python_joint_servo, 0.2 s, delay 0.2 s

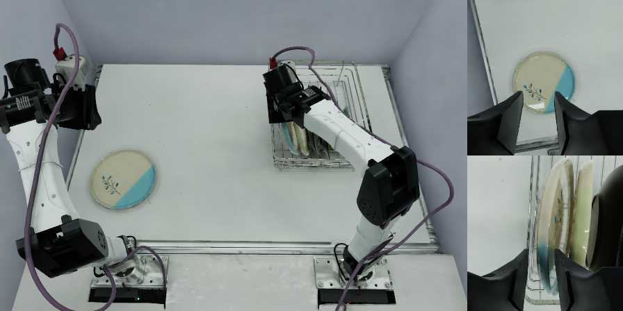R joints 32 102 91 -40 22 18, 410 -112 191, 68 -1 -74, 8 -99 9, 29. L joints 23 77 92 -65 23 25, 307 377 308, 69 -13 -72, -18 -98 0, 36. Camera -164 16 962, 49 1 -87, 1 -100 0
right.servo_j([0.555, 1.787, 1.582, -0.704, 0.379, 0.311])
right.gripper.move(0.029)
left.servo_j([0.394, 1.349, 1.605, -1.138, 0.399, 0.429])
left.gripper.move(0.036)

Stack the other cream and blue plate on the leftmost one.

right.servo_j([0.556, 1.784, 1.572, -0.692, 0.377, 0.309])
